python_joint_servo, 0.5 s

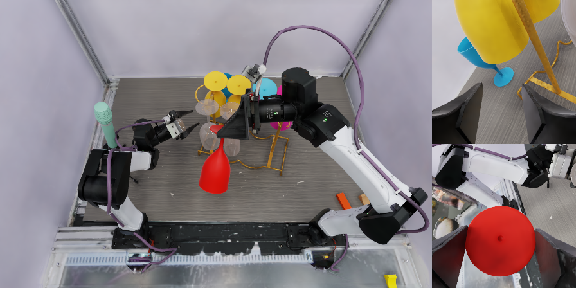R joints 37 76 88 -29 -46 28, 196 12 408, 8 98 -19, 74 -19 -64, 76. L joints -8 95 34 67 53 26, 383 122 187, 48 -87 5, -74 -44 -50, 46. Camera -170 25 965, 50 2 -87, -1 -100 -2
right.servo_j([0.644, 1.333, 1.544, -0.508, -0.807, 0.493])
right.gripper.move(0.076)
left.servo_j([-0.143, 1.654, 0.590, 1.167, 0.925, 0.451])
left.gripper.move(0.046)

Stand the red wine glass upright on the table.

right.servo_j([0.665, 1.463, 1.674, -0.468, -0.880, 0.711])
right.gripper.move(0.035)
left.servo_j([-0.094, 1.394, 0.408, 1.200, 0.999, 0.584])
